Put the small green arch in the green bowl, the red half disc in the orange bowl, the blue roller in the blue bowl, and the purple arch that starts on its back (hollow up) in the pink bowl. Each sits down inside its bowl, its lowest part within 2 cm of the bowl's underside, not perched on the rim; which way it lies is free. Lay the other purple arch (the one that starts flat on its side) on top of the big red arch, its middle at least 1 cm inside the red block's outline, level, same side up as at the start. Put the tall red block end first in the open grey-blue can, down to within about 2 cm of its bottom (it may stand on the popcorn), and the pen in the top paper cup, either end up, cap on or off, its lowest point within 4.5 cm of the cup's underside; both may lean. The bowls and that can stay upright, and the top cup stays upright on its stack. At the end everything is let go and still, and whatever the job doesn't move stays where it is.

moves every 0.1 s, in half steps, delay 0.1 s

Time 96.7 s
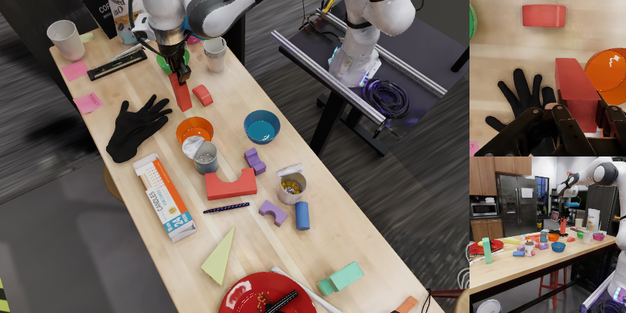C564 R460698411500600497558498419030e571613454

R546420438506478500490
R542434441507476502490
R541436443507474502490
R540438446507472502490
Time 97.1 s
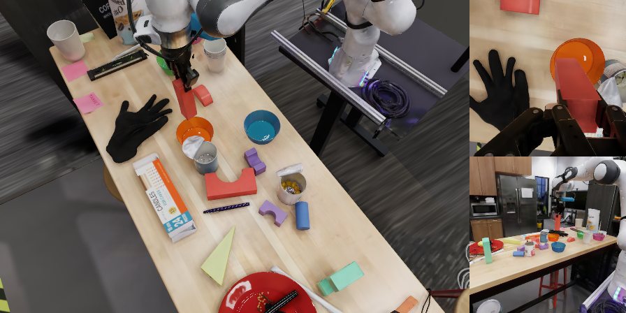C564 R466689397500600496567497426030e573613452

R541442443507470502490
R538446440507470502490
R537452438507470502490
R535462437507470502490
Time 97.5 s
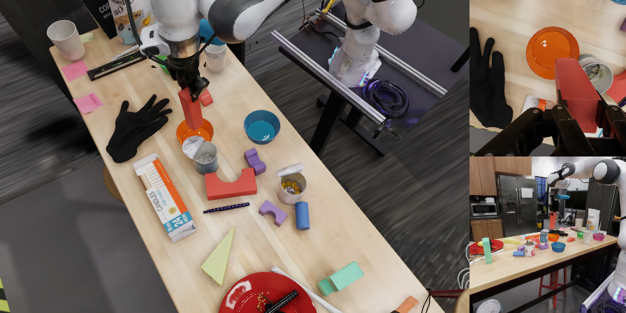C564 R471684384500600495577497436030e574613450

R533468437509470503490
R528474443509474503490
R521474460509480503490
R514488477508482504490
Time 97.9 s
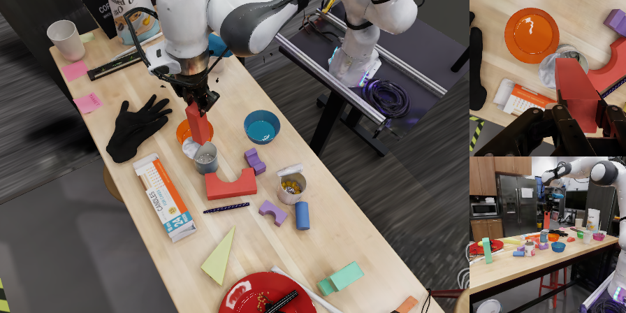C564 R477683371500600495585497447030e574615446

R508496493507486502490
R507500502507488502490
R505500503506490505490
R503496503506490505490
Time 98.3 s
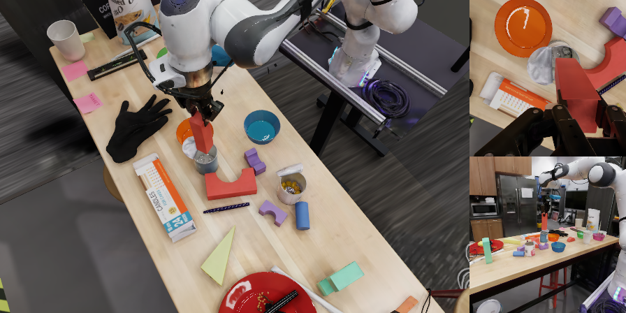C564 R479687367501600495588497453030e572617444

R503492503504492507490
R504492505504492507490
R504492505504492507490
R506492506504492505490
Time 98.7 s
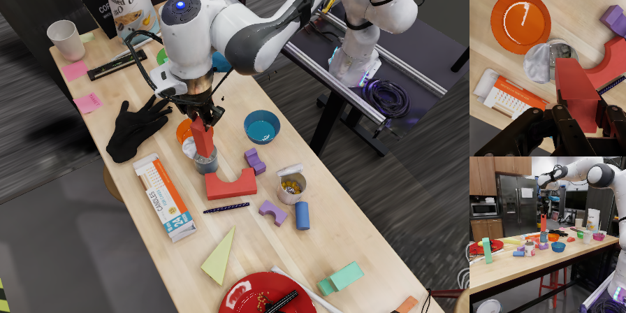C564 R479689365501600495590497456030e572617443

R505490509506494505490
R504486513506496505490
R503480516504496507490
R503478516504496507490
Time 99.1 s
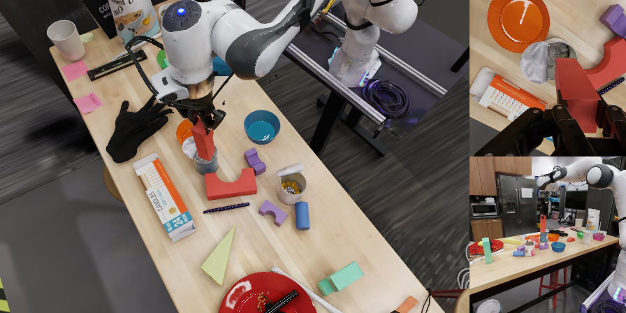C564 R479691364502600495590497457030e572618442

R503476516504498507490
R503476518504498507490
R505476515504498505490
R509480514
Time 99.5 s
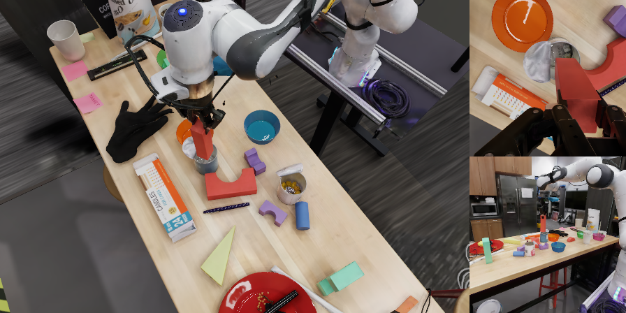C564 R479690364500600497591499458030e572618442

R510488512
R509496508
R506502505
R503504501
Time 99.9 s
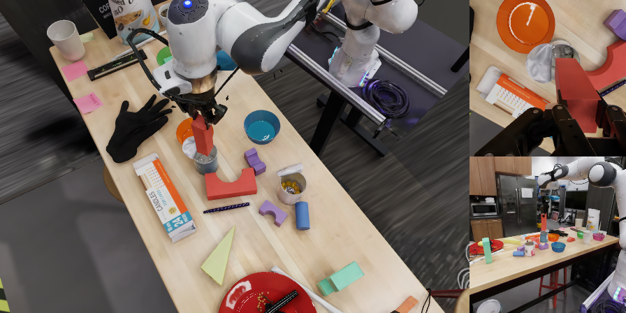C564 R480687366498600497591500459030e573616444

R500504500
hold
hold
hold
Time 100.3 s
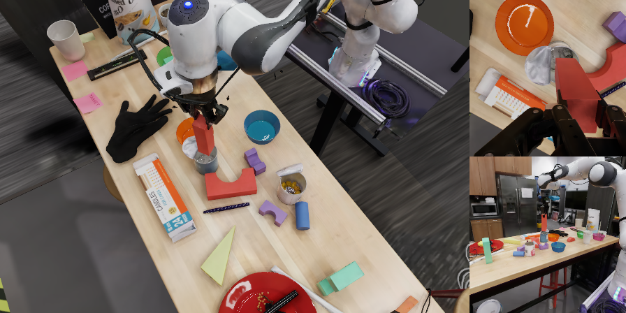C564 R480688366499600497591500459030e574616444

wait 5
R496504495500510500490
R494506494500520500490
R494536494500518500490
R494566494500512500490
R494570494500506500490
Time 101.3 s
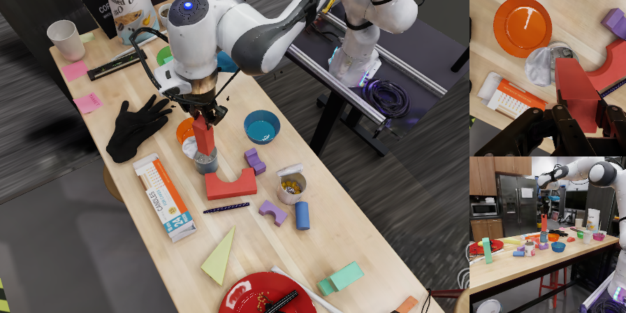C564 R480689366499600497588500453030e573616443

R496582495
R499578496
R499566498
R501558497
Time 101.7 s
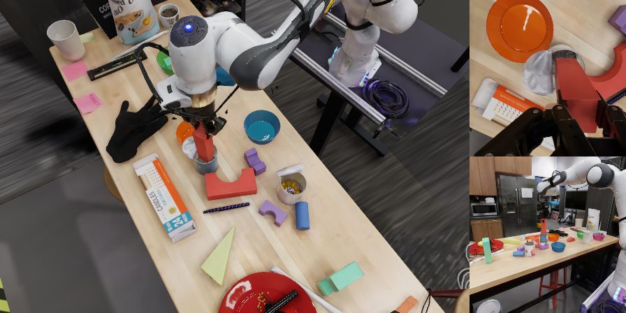C564 R479700366499600498588500453030e572618442

R501548497
R501542497
R501534497
R501530497
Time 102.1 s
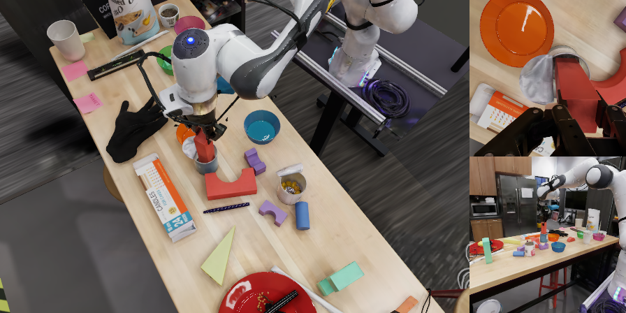C564 R479707366499600498588500452030e571618441

R501528496
R501528496
R501526496
R501524496
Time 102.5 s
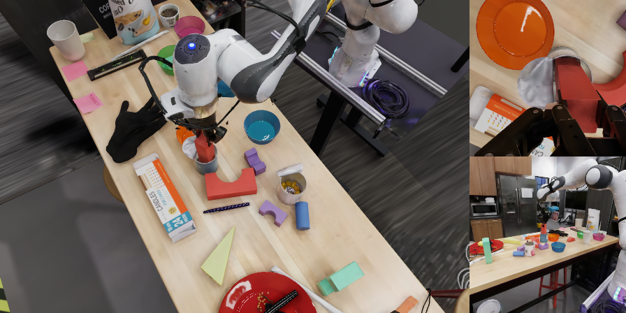C564 R479710366499600498588500452030e571619441

R501524496
R499518498498504501522
R499514498498504501522
R501514497498504501522
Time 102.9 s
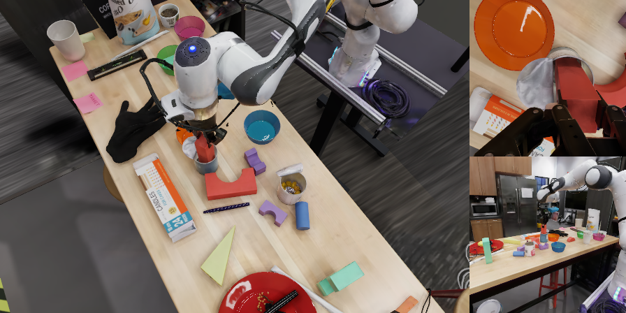C564 R479711366499600498588500452033e571619441

R501514497498502501515
R501512497498502501506
R501508497
R501504497
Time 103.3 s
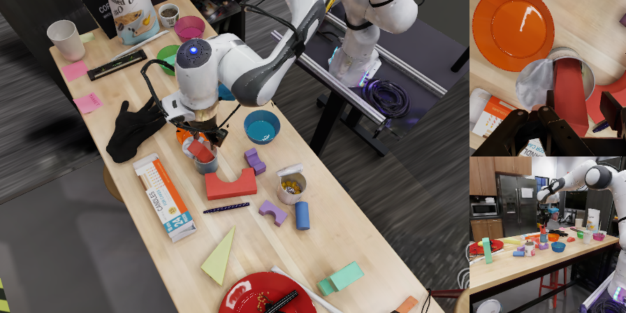C564 R479713366498600498588501452051e571619441

hold
hold
hold
hold
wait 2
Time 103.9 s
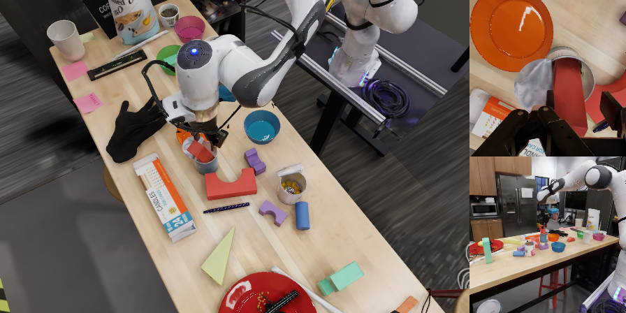C564 R480713365498600498587500451051e571619441

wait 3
R501474504500494500500
R506448506502488499500
R513412509501472497500
R521382512503458497500
R542378514503448497515
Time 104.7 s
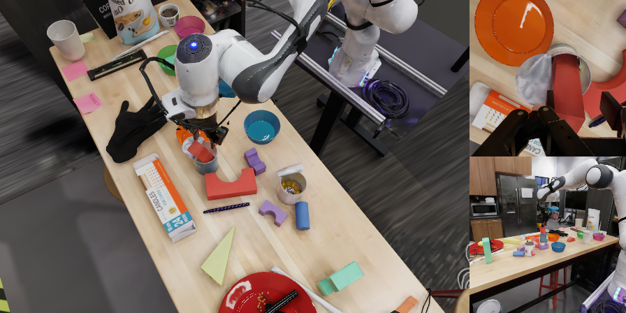C564 R480708365498600497590500456051e572618442

R563386514503442497515
R579440513506442498513
R588490515506444498500
R575522519508454500500
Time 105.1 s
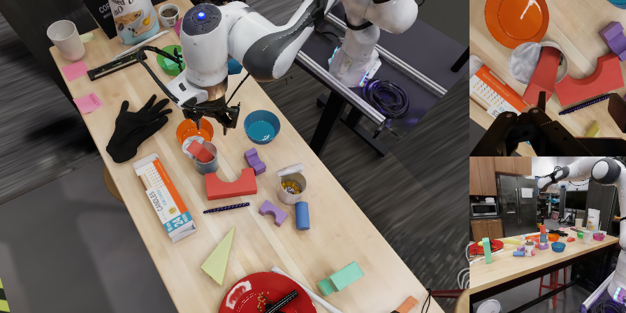C564 R487693365500600496598499480067e577613446

R570548522506456500500
R564558524505456503500
R558556524503458503500
R560560523504458505500
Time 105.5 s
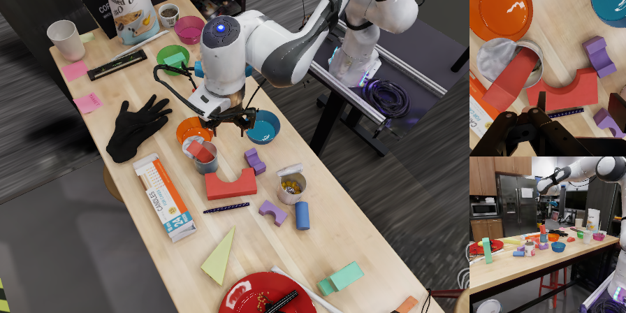C564 R497700365502600498600498500067e581611448

R560562523504456505500
R553556523504458505500
R553562521504456505500
R548560521502456506500
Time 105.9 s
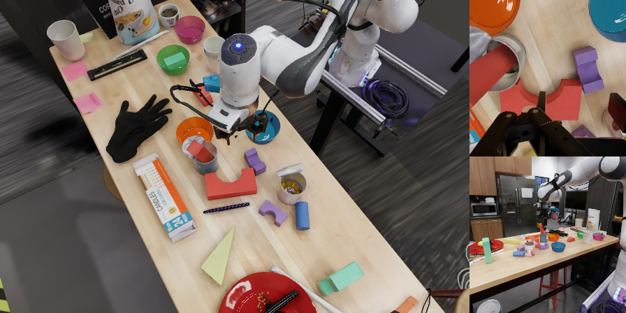C564 R505710366503600499598498518067e583609449

R544558520502458506500
R531538518502468506500
R522530516501474504500
R515524514501476504500
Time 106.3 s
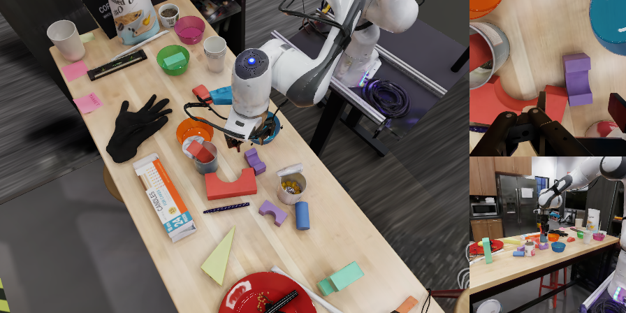C564 R511720367502600499594498533067e584609449

R512524511501478504500
R509524510501480504500
R509520508501482504500
R506518506501484504500
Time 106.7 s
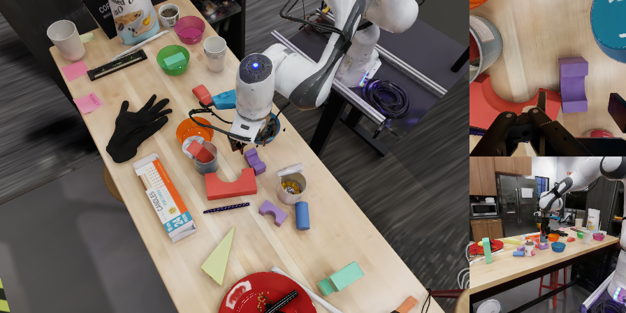C564 R513724368502600499592498539067e584609449

R504518505501486504500
R501518504503486503500
R501518504503486503500
R500516500503486503500
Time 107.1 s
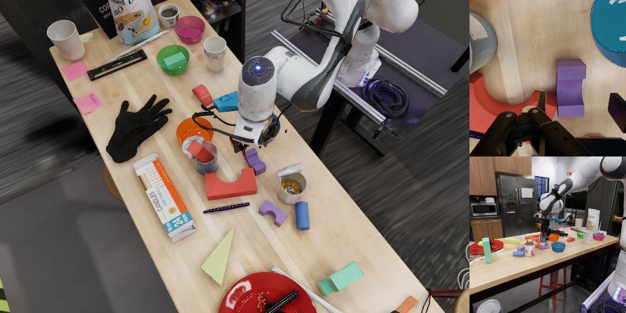C564 R514727369502600499591498542067e584609449

R498510501501488504500
R496506499501490504500
R496502501501490504500
R496500501501492504500
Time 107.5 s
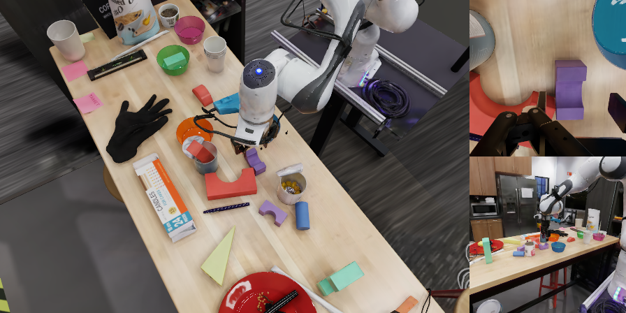C564 R515729369502600500590498544067e584609448

R496500501501492504500
R496500501501494504500
hold
hold
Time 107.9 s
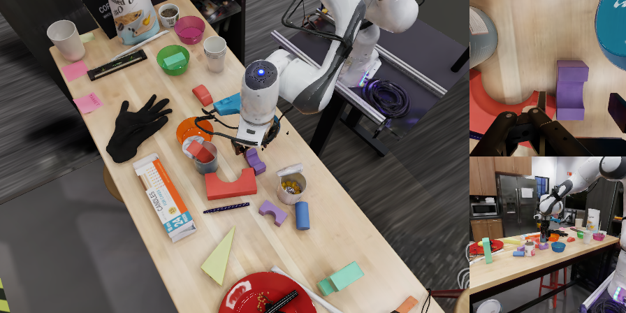C564 R514729369500600500588500547067e584609448

hold
hold
hold
hold
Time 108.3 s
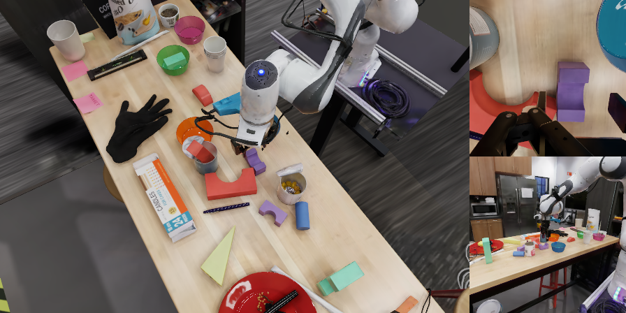C564 R514729369500600500588500547067e584609448

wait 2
R502522499
R503542501
R503544501
R500550500
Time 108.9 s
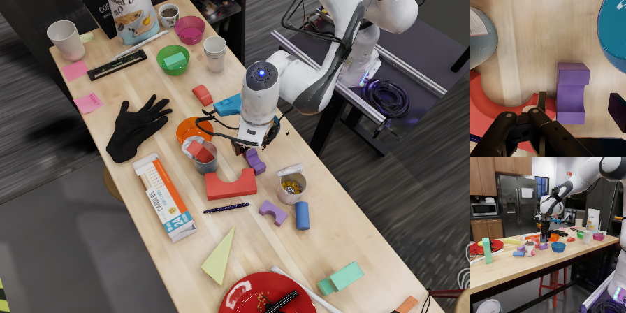C564 R514731369500600500588500547067e583610448

R497546497
R497542497
R497534497
R497528497
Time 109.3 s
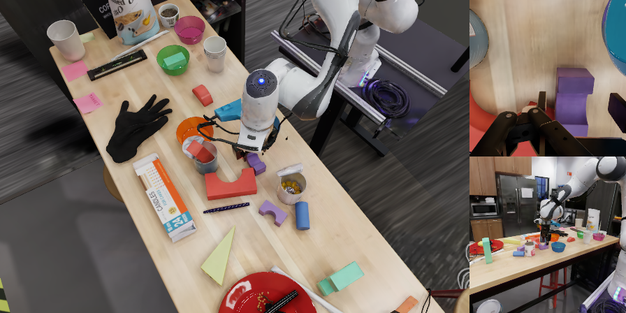C564 R515738369500600500588500548067e581611446

R497524497
R497522497
R497520497
R497520499
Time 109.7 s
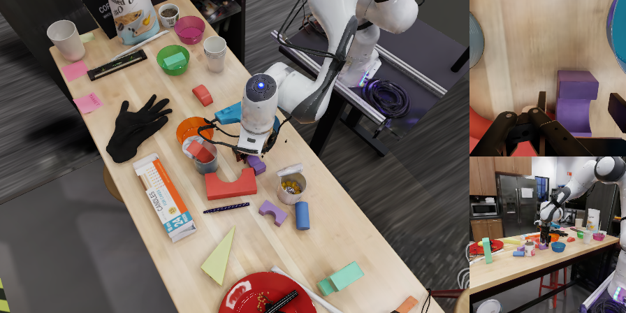C564 R515741369500600500588500548067e580612445

R497520499
R497516499502500499460
R496512499502500499460
R495508497500500500460
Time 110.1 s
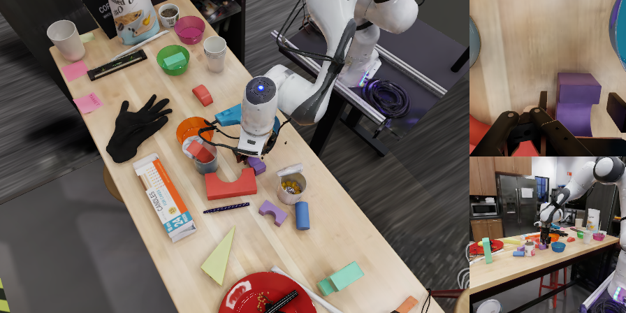C564 R515743370500600500588500548060e579613444

R495506497500500500460
R495504497500500500460
R497504497500500500464
R497504497500500500470
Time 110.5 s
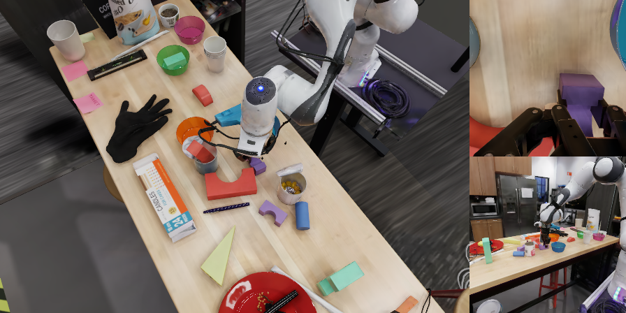C564 R515743370500600500588500548031e579613444

R497504497500500500470
R497502497500500500470
R497500497
R497500497
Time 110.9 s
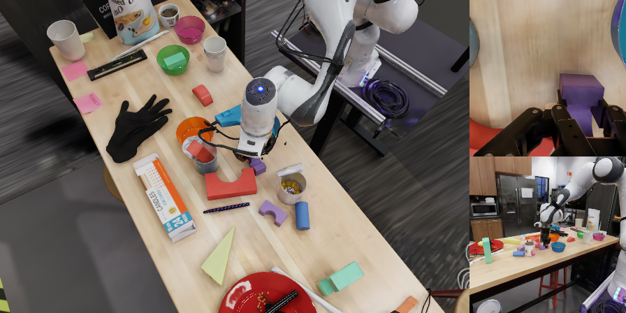C564 R515744369500600500588500548030e579613444

hold
hold
hold
hold
hold
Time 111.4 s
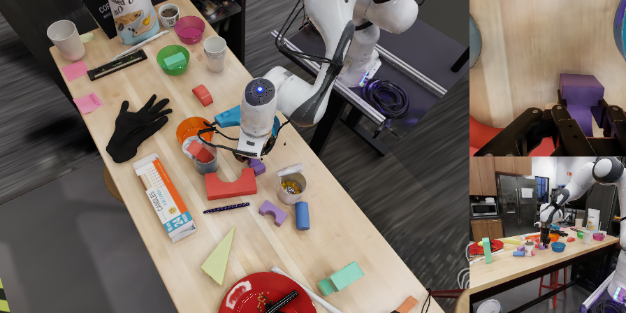C564 R514744369500600500588500548030e579613444

hold
R509472510
R516446518
R522402531502502499490
R528364542502504499490
R523340556502506499490
R520332565499508498490
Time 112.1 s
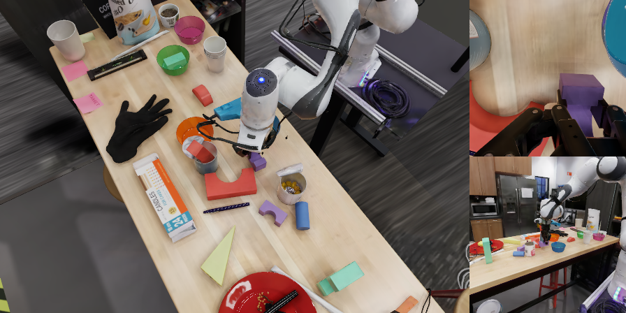C564 R514733370499600500588500548030e583610448

R516338579499508498490
R510350587499508496490
R504364595499506496490
R499374599498506494490
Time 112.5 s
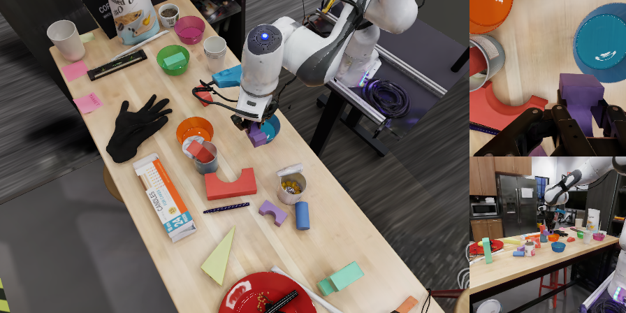C564 R513710380498600501589501545030e593604459

R492382603498506494490
R486388605496506495490
R479398609496506495490
R475406615496506495490
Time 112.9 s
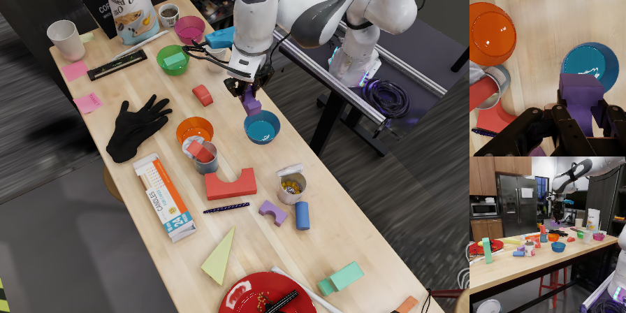C564 R508693395498600502591501542030e600601468

R476422606496506495490
R479436594498504494490
R482446585
R492464557
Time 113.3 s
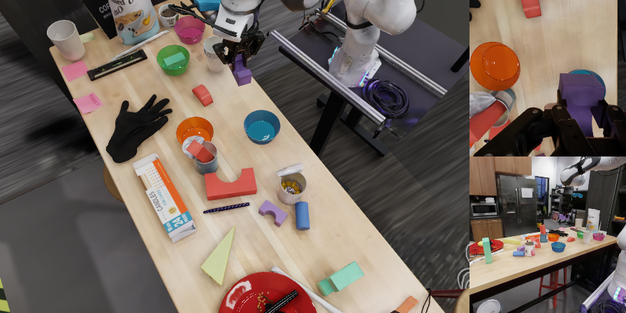C564 R502681411498600501592501539030e604601473

R491468557499502496490
R487468565
R480464577
R486468563
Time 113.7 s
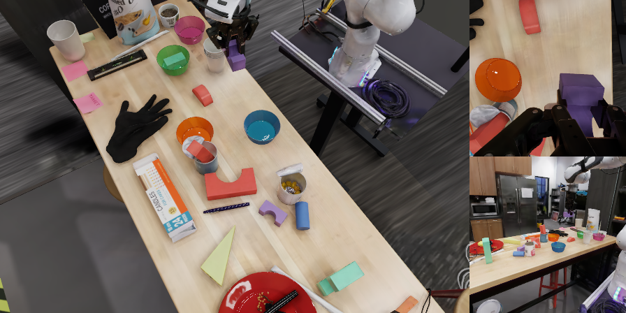C564 R498677420499600501592500538030e604601475

R485470565499502498490
R484472570
R479472580499502498490
R488478562
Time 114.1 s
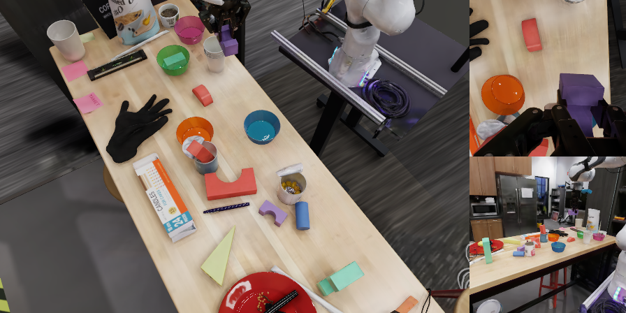C564 R493674430499600501593501537030e604601476

R485480565499502496490
R483482566
R476482577499502496490
R481486560
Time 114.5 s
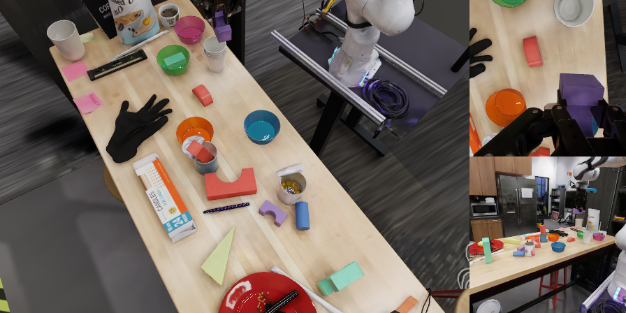C564 R488672440498600501593501536030e603601477

R476492564
R472496565499502496490
R467498575
R474498558
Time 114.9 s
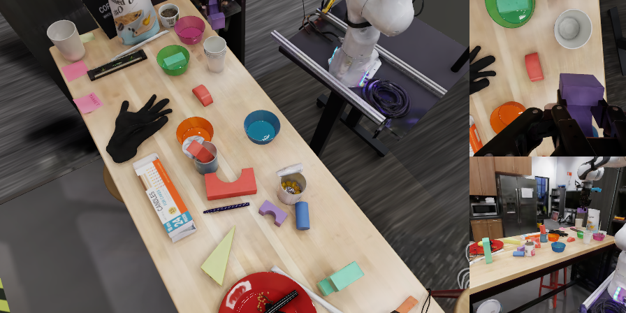C564 R484671451498600501594502534030e602601478

R473500561501502496490
R471504561
R466506571499502496490
R475506556
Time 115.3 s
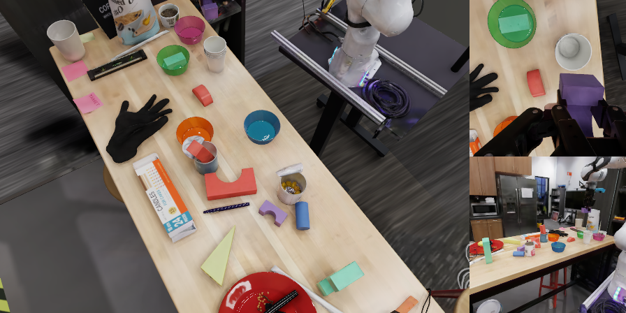C564 R479671461498600501594501533030e599601477

R472510559
R470514558497502497490
R462518566
R469514549495504497490
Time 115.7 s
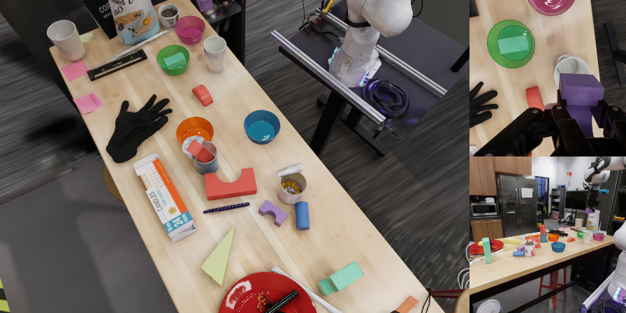C564 R475673472500600503595499532030e595602477

R465522549494504500490
R461528550494504500490
R455534558494502502490
R465526542494502500490
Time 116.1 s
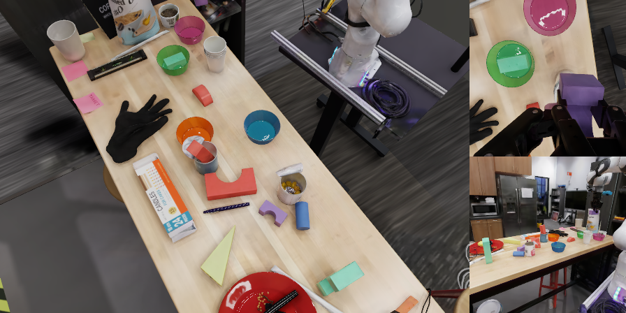C564 R470677482501600503595498530030e590603476

R463532543494502502490
R461538543492502502490
R457546551492504502490
R466538540492504502490
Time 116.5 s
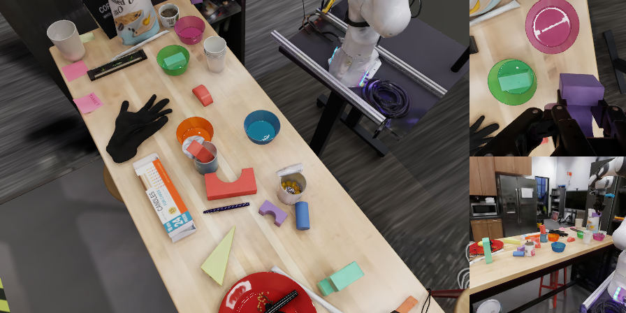C564 R466682490501600503596498529030e584604475

R468544539494504502490
R467552535494502502490
R464562540494502502490
R472548530494502502490
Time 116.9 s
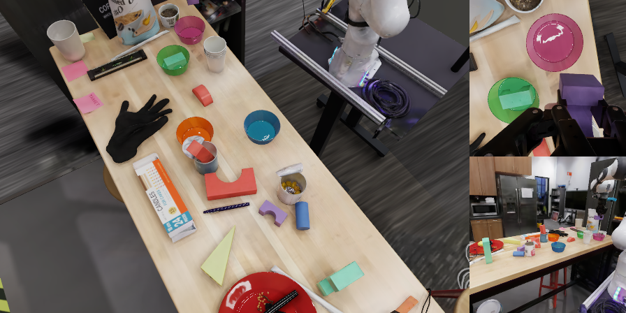C564 R462691499501600503596498528030e578607475

R471554528494504502490
R472560525494504502490
R470572526495504504490
R477556520495504504490
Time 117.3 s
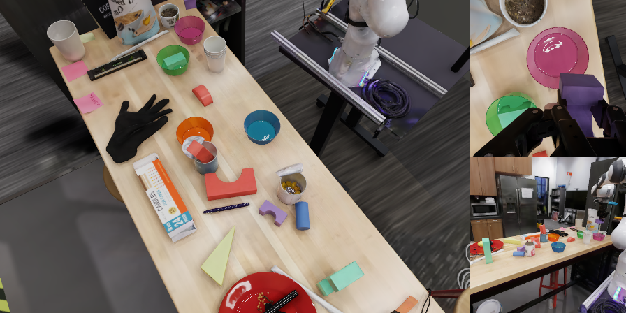C564 R459699504501600503596498527030e573609474

R480564517494504502490
R483570512494504502490
R485576511493504504490
R487562506495504504490
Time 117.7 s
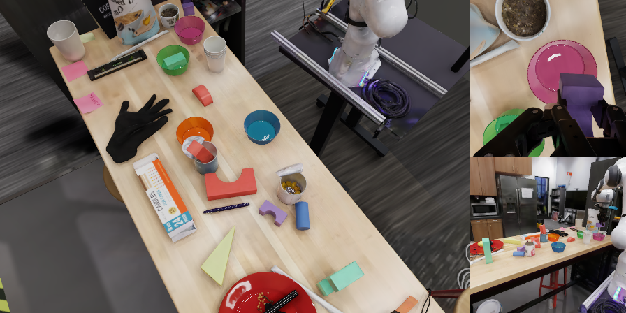C564 R456710508502600503597498525030e567612474

R492558502495502504490
R496550495493502504490
R497544490493502504490
R499538490493502504490
